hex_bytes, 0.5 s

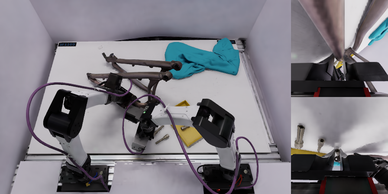R -3 930 404, -5 98 18, -95 -10 29, 17. L -67 924 512, 44 83 34, 51 -55 66, 28. Camera 953, -2 86 51, 100 2 0

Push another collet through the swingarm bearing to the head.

8068038018067F17FEFFF800800800800800800FFF
